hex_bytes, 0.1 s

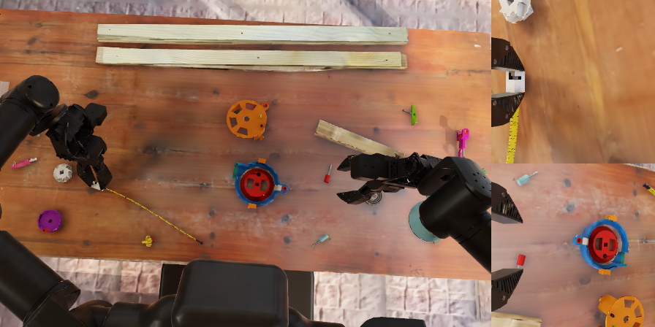R 244 997 183, -42 91 3, 7 0 100, 59. L -408 1093 200, -10 91 -41, 96 -2 -28, 28. Camera 1122, 0 97 23, 100 0 0

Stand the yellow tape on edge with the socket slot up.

80080080080080080070880382378A7FD9BD812FFF
